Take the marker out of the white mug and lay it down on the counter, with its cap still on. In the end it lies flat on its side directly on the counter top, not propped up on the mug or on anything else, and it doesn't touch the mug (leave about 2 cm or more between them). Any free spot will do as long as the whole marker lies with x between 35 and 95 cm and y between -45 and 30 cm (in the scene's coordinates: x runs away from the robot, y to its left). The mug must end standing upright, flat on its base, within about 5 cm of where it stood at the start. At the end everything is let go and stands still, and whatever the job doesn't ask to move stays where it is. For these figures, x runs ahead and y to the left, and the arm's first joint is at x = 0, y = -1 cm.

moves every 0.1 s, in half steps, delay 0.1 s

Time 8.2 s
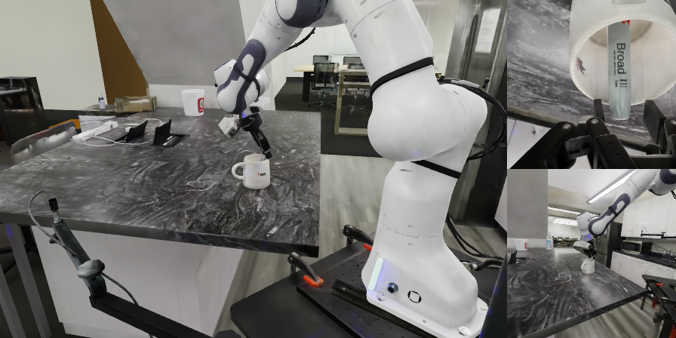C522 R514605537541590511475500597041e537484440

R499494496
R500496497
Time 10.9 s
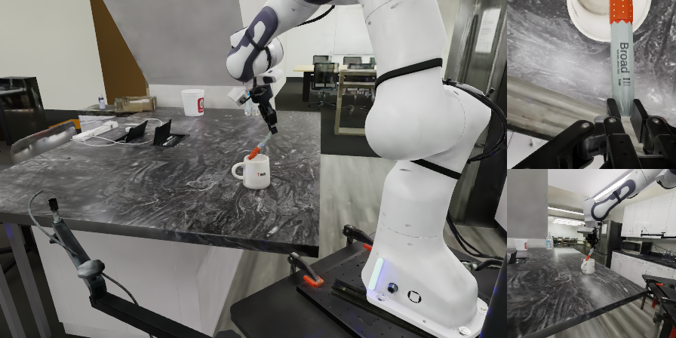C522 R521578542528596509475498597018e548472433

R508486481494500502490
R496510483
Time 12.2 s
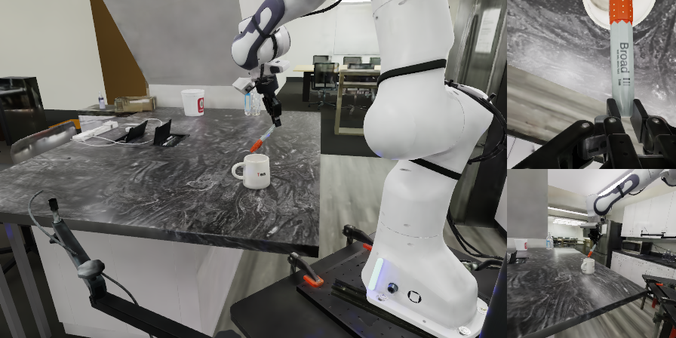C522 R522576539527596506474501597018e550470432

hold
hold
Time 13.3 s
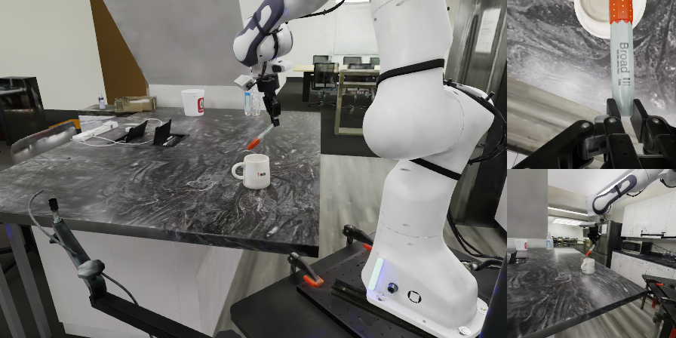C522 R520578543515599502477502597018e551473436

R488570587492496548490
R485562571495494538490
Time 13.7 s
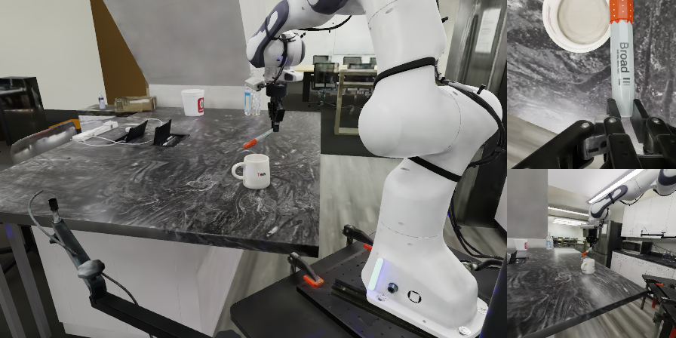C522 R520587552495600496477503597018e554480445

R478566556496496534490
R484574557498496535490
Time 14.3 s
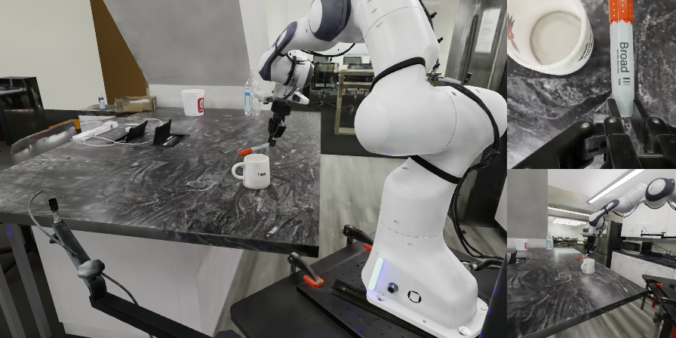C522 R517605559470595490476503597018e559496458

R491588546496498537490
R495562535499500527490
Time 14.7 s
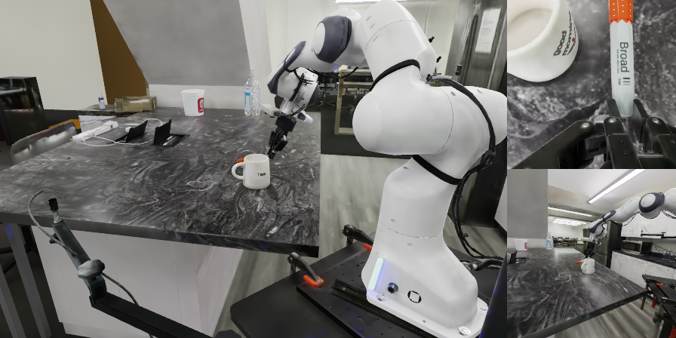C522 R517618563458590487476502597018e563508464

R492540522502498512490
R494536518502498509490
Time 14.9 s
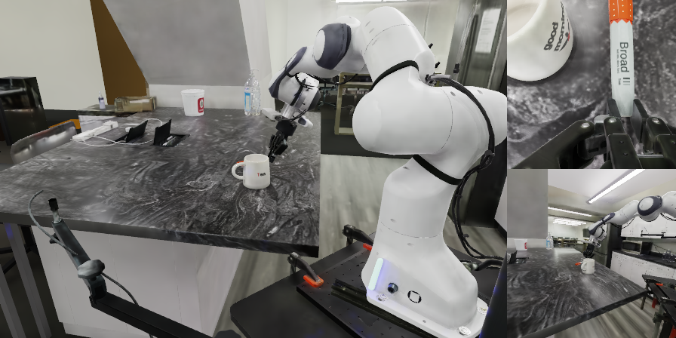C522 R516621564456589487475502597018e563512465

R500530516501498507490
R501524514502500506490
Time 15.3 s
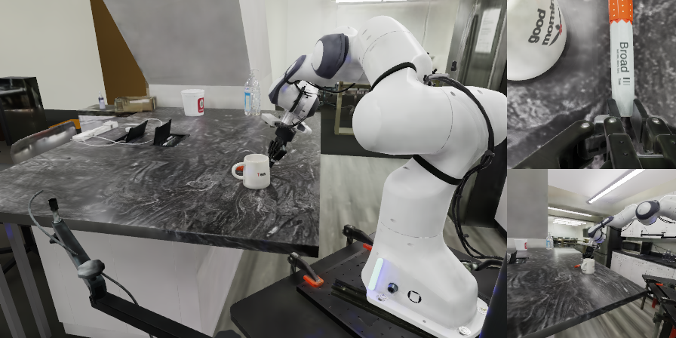C522 R515626565455588487475502597018e563517466

R503514510
R503514510
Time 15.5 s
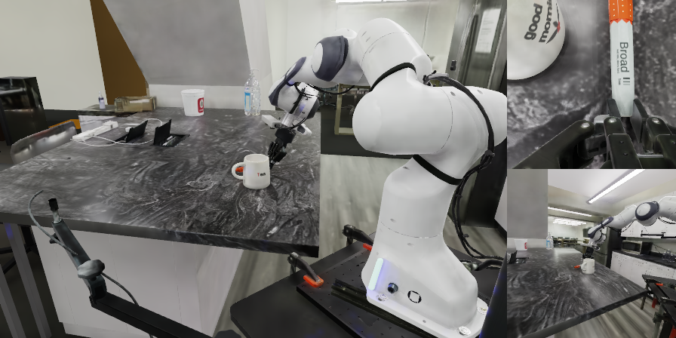C522 R515627565455588486475502597018e563518466

R503516510
R503510510
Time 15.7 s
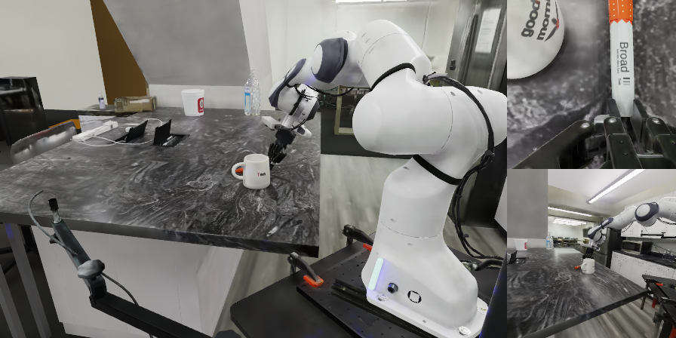C522 R515629565455588486475502597018e563519467

R503504510
R503500510
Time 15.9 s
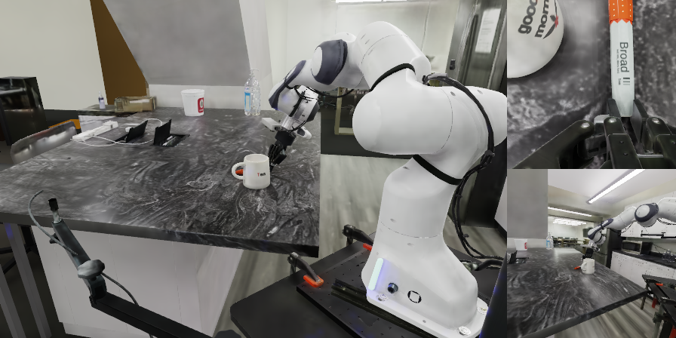C522 R515630565455588486475502597018e563520467

R503496510
R505496509
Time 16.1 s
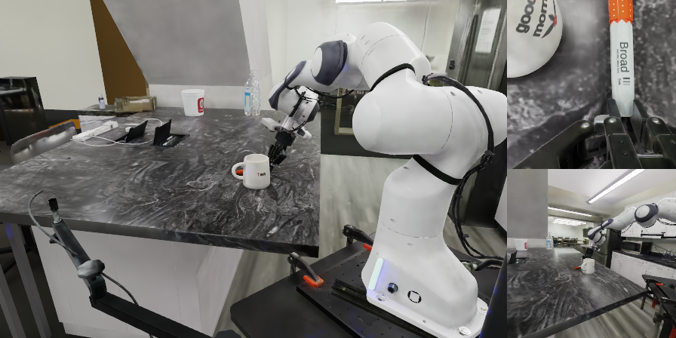C522 R515629565454588487475502597018e563520467

R505500506
R503502503
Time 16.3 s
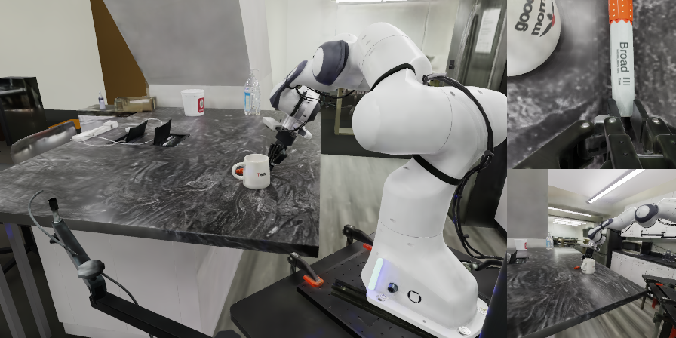C522 R516629566453587487475501597018e564520467

hold
hold
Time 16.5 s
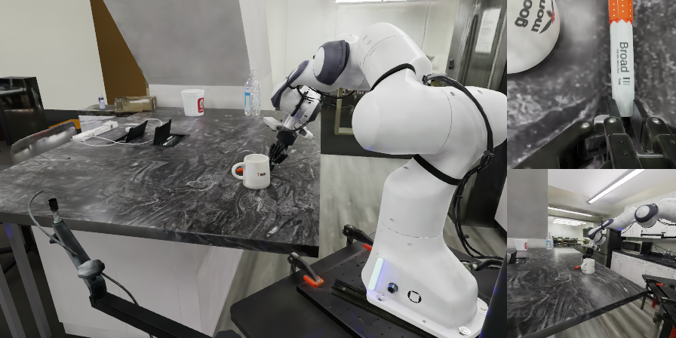C522 R516629566453587487475501597018e565521467

hold
R500500500502500499528
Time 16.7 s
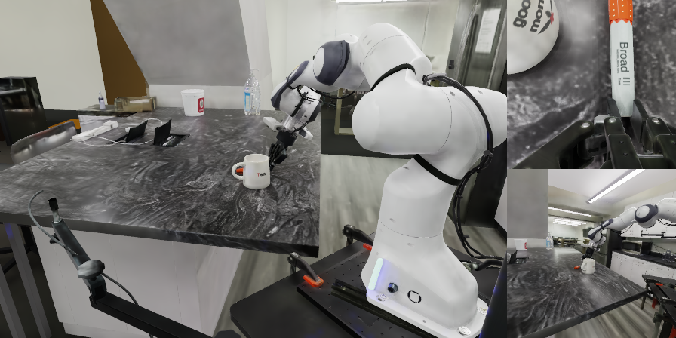C522 R515629566452587488475500597017e564521467

R503498500500500497528
R502496499500500497527
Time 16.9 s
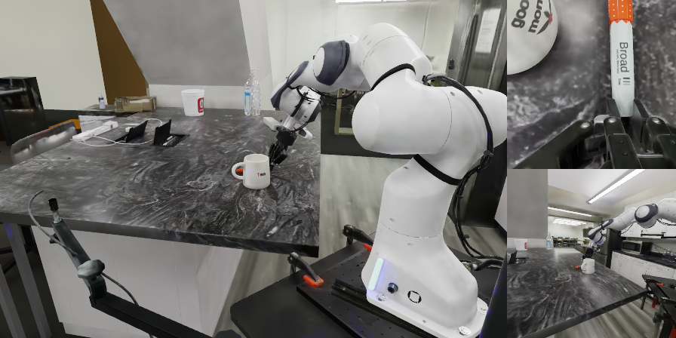C522 R515629567452587488475500597027e564521467

R503492497499498498518
R507476499499498498509
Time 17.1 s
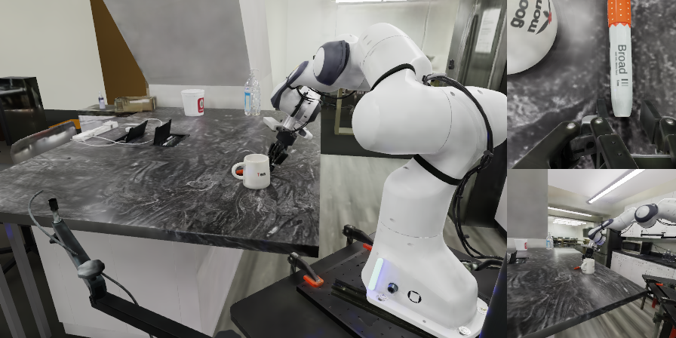C522 R515629567452587488475500597044e564521467

R513458500
R522424498
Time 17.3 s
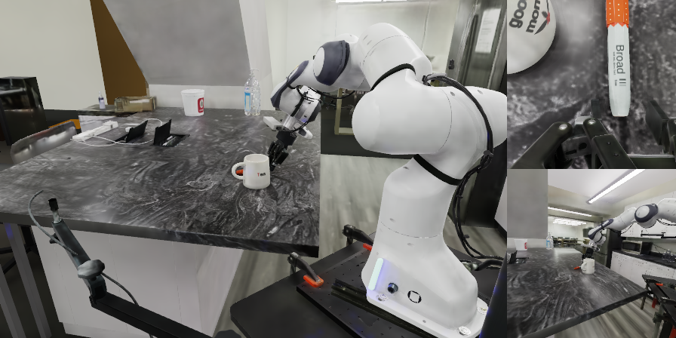C522 R515628568452587489475499597045e565520467

R530394496
R535380492
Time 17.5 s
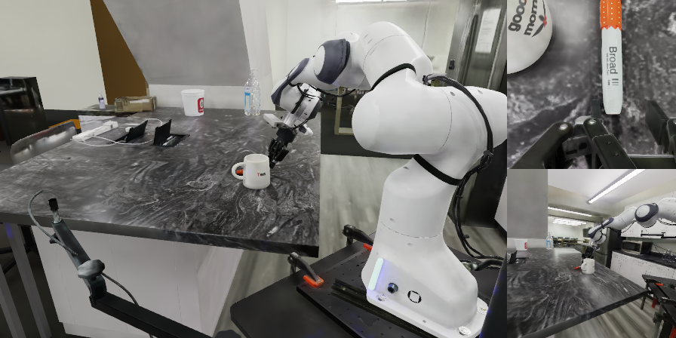C522 R516623569452587490475498597045e565518467

R538378487495500497500
R532416479493500495500
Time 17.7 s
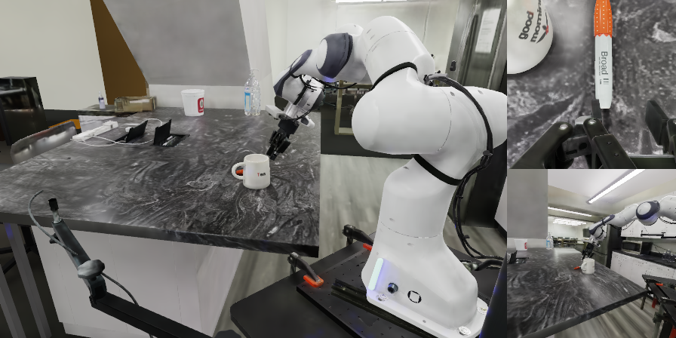C522 R518613571451587490474497597045e566514466

R524454473493502495500
R517484471492502493500
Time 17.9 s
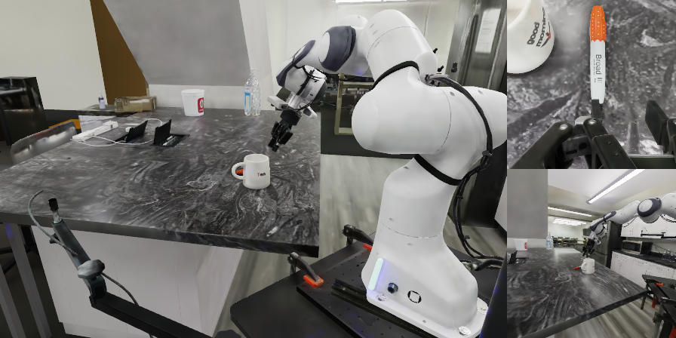C522 R519608572451587491474496597045e567511465

R513498469491502495500
R514500473491502495500
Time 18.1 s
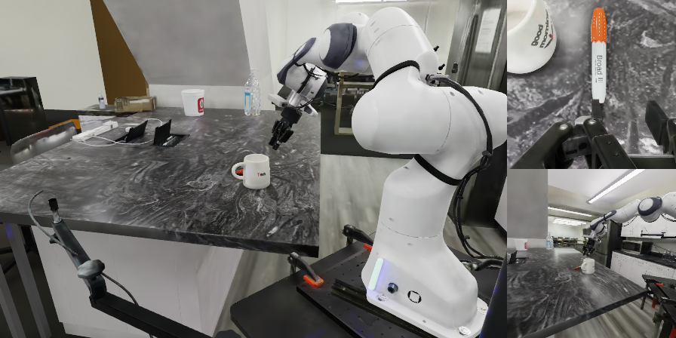C522 R519608571451587490474497597045e567510465

R514496476493502495500
R512492480493502495500
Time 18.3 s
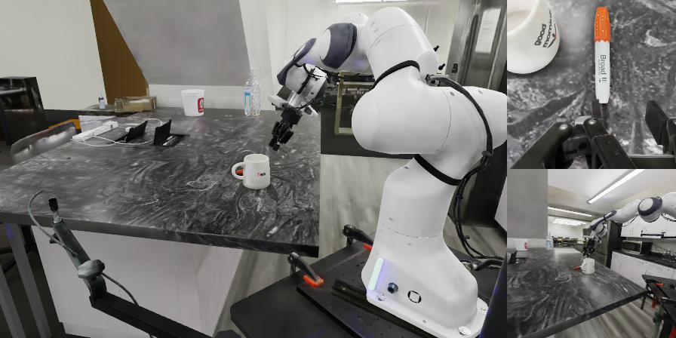C522 R520609570452587489475498597045e567510465

R507490484
R502492490
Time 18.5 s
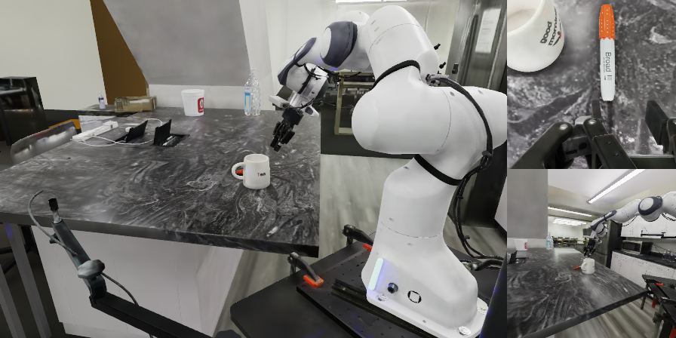C522 R521608568452587488475500597045e567509464

R499496496
hold
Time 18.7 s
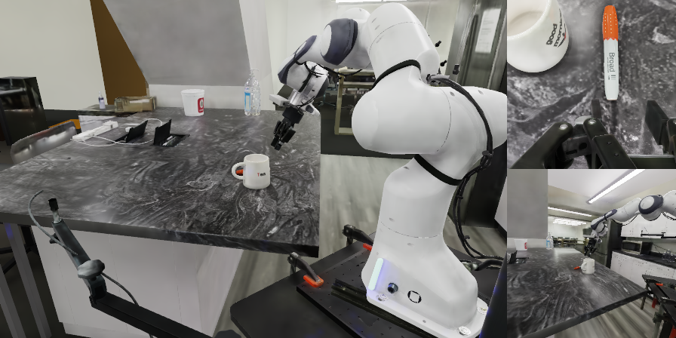C522 R521607568453587487475501597045e567507464

R498504501
R500506503
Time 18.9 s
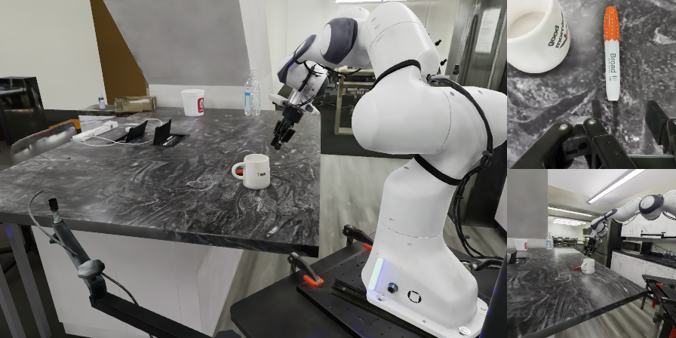C522 R521607567453587487475501597045e567507464

R501504504
R501504504
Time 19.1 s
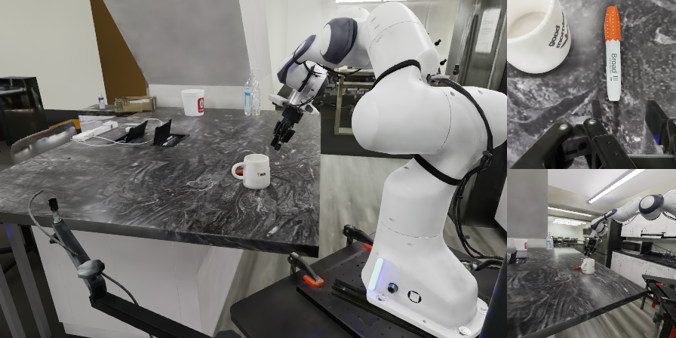C522 R521607567453587487475501597045e567507464

R499502506
R498502504
R498502504
R498502504
R498502504
R498502504
R498502504
R499502506
R499502506
R499502506
R498502504
hold
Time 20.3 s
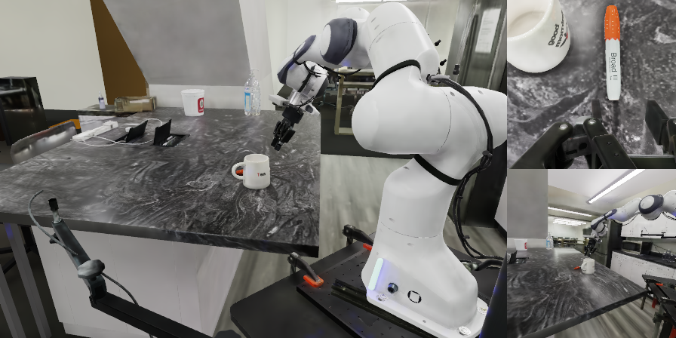C522 R521607567453587487475501597045e567508464

hold
hold
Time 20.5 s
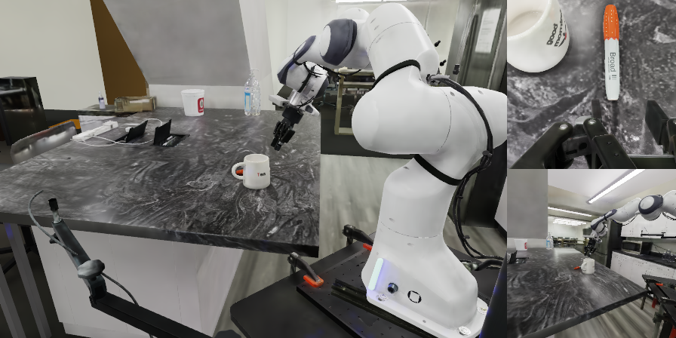C522 R521608568453587487475501597045e567508464

done
